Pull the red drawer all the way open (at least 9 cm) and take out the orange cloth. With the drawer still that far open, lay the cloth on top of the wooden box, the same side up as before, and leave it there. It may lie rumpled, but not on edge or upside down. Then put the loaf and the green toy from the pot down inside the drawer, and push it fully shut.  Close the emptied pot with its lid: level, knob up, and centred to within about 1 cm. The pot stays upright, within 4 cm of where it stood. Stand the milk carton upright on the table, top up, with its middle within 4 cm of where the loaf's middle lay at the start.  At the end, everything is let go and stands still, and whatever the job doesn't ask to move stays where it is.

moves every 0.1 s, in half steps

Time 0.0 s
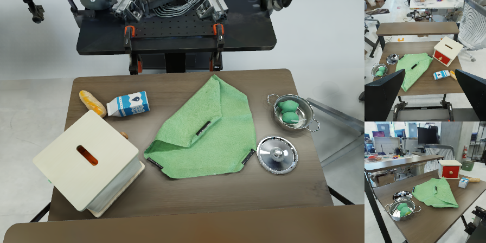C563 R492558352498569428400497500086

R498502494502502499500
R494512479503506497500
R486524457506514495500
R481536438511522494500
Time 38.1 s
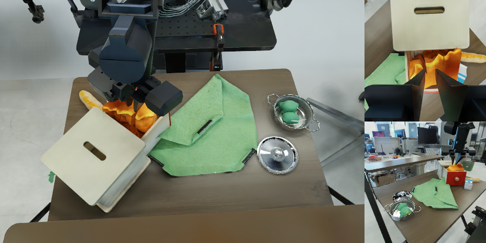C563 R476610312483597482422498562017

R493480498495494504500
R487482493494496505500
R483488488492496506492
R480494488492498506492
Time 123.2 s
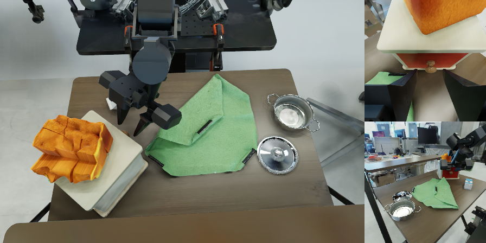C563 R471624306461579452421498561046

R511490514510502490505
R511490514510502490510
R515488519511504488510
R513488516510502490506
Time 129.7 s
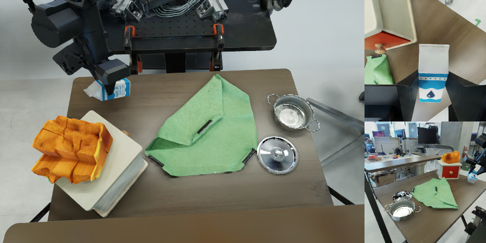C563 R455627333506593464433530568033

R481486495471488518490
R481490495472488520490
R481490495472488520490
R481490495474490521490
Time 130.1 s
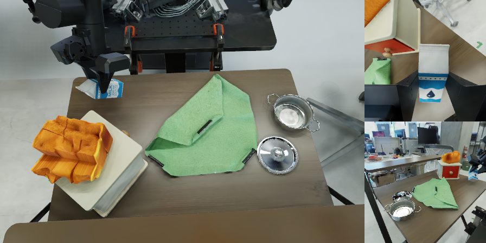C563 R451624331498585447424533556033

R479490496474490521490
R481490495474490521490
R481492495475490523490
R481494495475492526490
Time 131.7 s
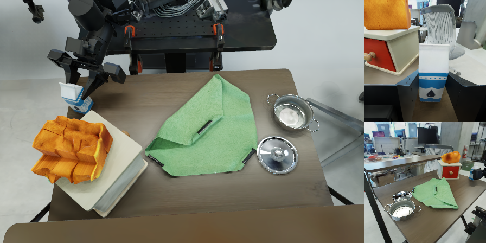C563 R436626327472530409404498529035

R500504500500500500521
R500500500500500500515
hold
hold
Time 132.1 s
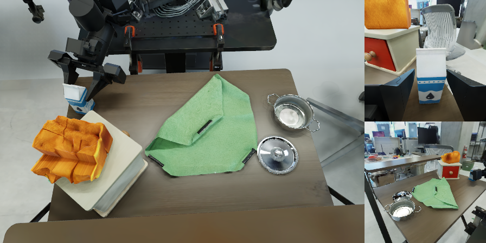C563 R436627327472530409404498529053

hold
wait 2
R502490506
R504480512502500499500
R504478517504500499500
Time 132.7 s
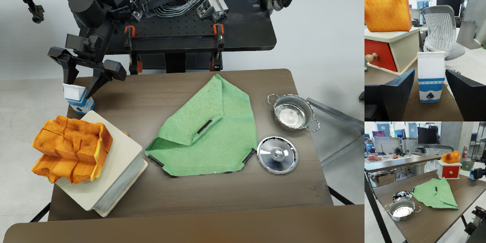C563 R437624328472531409404499529053

R502486512
R503488510503500500500
R504486512
R507486518502500499500
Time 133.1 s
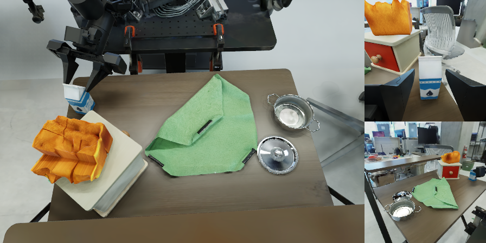C563 R437622330472533410404499529053

R508490519
R510492522
R513494526
R514494527
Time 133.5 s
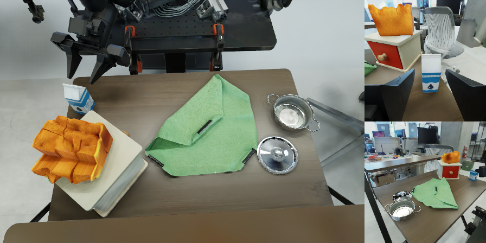C563 R440620335472533410404499529053

R511494527
R513494526
R513494526
R509494518
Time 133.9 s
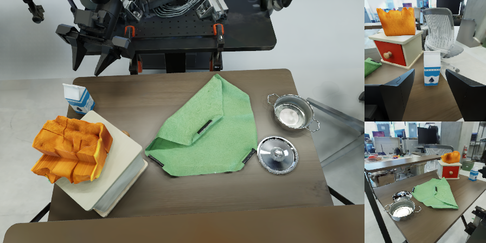C563 R442618340472533410404499529053

R509494518
R512494524
R514494527
R511494527
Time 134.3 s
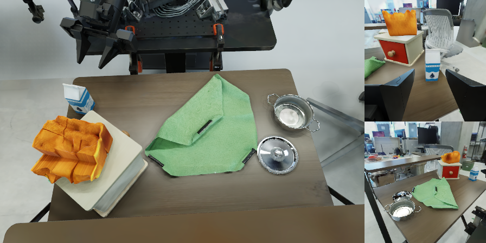C563 R445617345472533410404499529053

R512494524
R510494522
R509494518
R509496518
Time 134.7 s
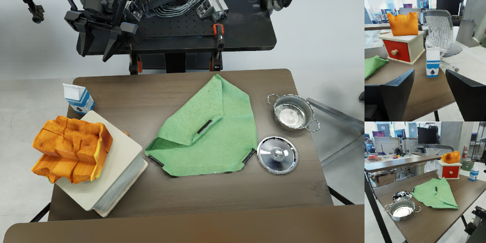C563 R446616349472533410404499529053

R508496517
R507496515
R504494512
R507498512502500499500
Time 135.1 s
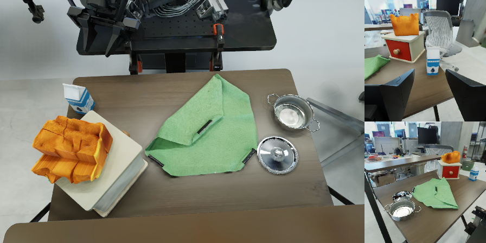C563 R448615352472533410404499529053

R506498511
R505498509
R502498509
R505498509
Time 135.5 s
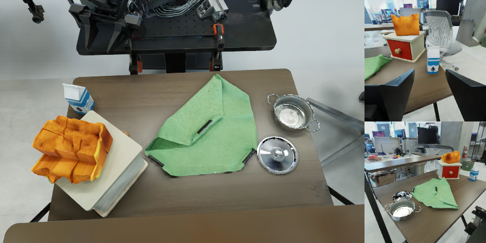C563 R449614354472534410404499529053

R505498509
R503498507
R503498507
R503498507
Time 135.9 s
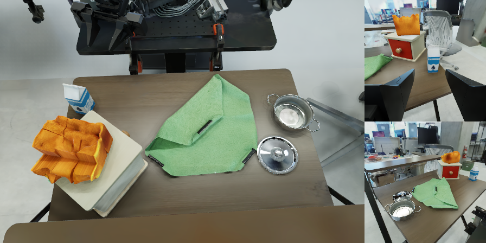C563 R450614355472534410404500529053

R505498509
R505498509
R502498509
R503496507
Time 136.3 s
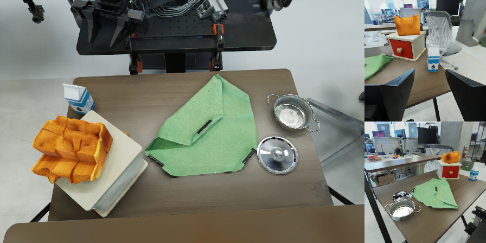C563 R450614357472533410404499529053

R504500505
hold
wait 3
R499500496
R502504483503498500500
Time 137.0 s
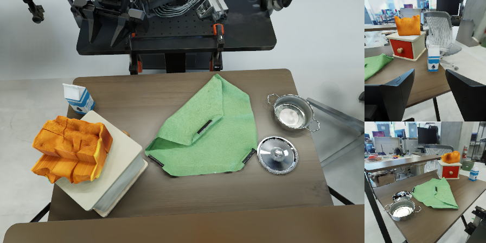C563 R451613357473533410404499529053

R505508468506496498500
R509514451507492497500
R517520438508490494500
R522520423511488494500
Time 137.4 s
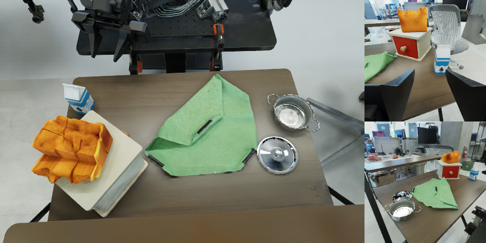C563 R454617346479539410403500523053

R532522412513486494500
R543524404515484493500
R559524398518480493500
R572522395519480495500
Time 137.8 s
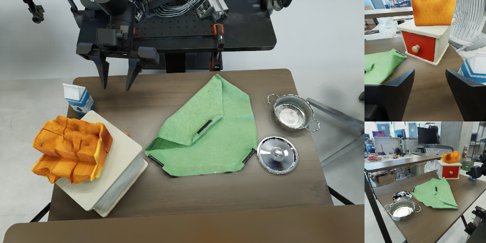C563 R463622327492550414401503511053

R588524396520480496500
R602522400520478496500
R615520407522478498500
R627518415523478500500
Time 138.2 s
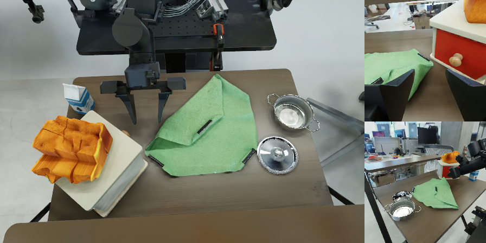C563 R481627310504561421400504498053

R637514428523478502500
R643510441521478504500
R644508456519478505500
R645506470518478506500
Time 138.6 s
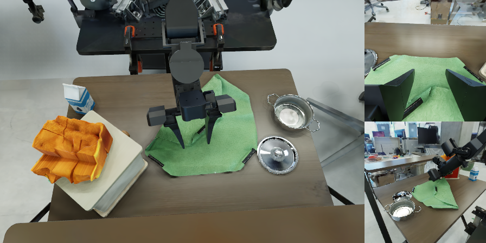C563 R513630297515573434402503481053

R644504484519478508500
R636502496518480509500
R626500506516482507500
R612500515513484507500
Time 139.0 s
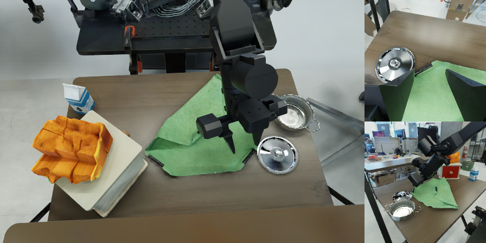C563 R540631297519582446406500467053

R598498519511486507500
R582500521509488508500
R565498520508490507500
R547500516507494505500
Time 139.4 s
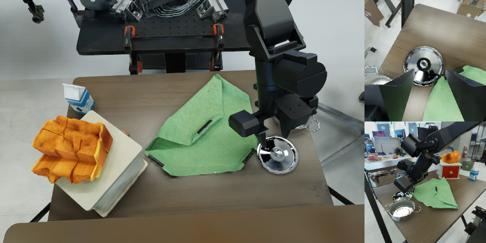C563 R556631301520586452409498459053

R525500508
R510500502
hold
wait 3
R502510493500498500483
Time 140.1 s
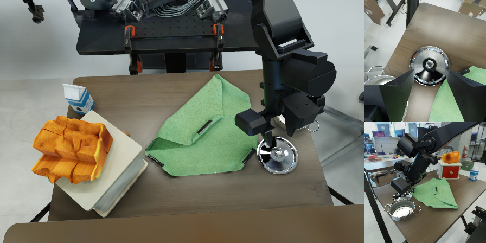C563 R558631301519586453409498459047

R504520486500498500483
R507524484500500500494
R507524484500500500506
R506522485
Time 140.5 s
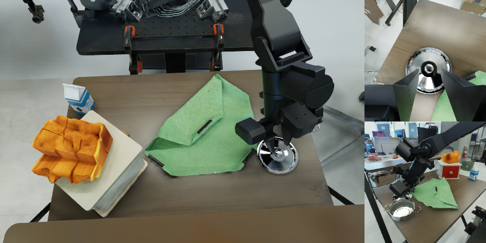C563 R559636298519586453409498459036

R506518488
R505516491
R507516489
R505512493500500500470
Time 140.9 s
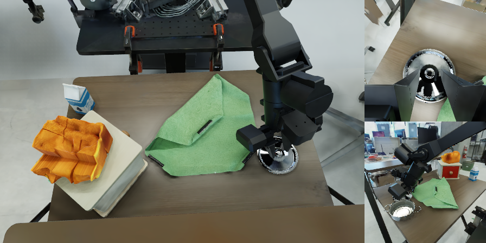C563 R560639296519586453409498459029

R502504499500500500470
R498500501500500500485
R500498500500500500492
R501500502500500500492
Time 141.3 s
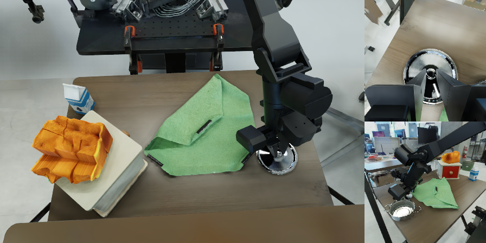C563 R560640296519586453409498459014

R502498499500500500492
R500490503
R498476504
R495470507
R497470505
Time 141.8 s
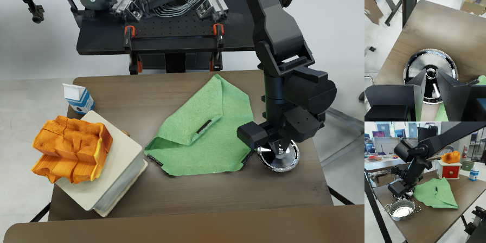C563 R559635297519586453409498459014

R498472507
R498472507
R495470507
R497474505
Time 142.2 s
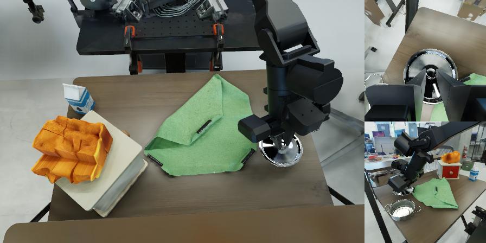C563 R559630298519586453409498459014

R498486504
R501494502
hold
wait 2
R508500509500498500490
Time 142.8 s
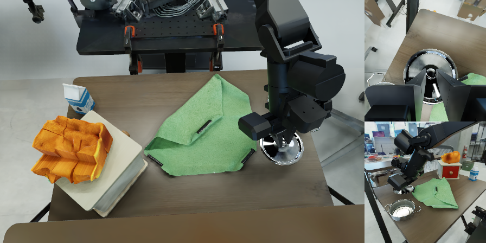C563 R559628298519586453409498459014

R528500534500492500490
R550498568500486500490
R563498593500482500490
R557498603500482500490
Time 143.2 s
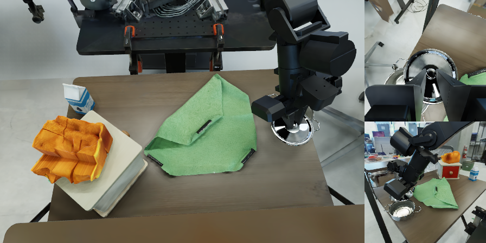C563 R568628312524586456413498450014

R543500594500484500490
R526502564500490500490
R510500525
R501498504
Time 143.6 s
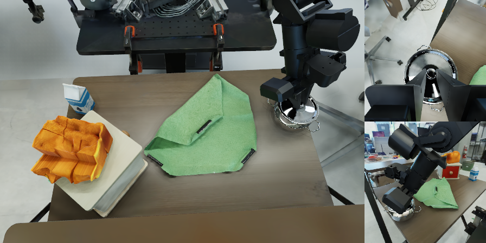C563 R573628323527586457417498444014

hold
hold
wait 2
R500512500
R500524500
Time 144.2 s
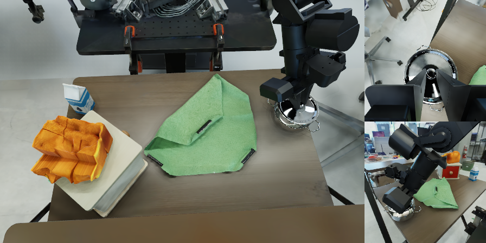C563 R573628323527586457417498445014

R500522500
R500516500
R500510500
R500510500
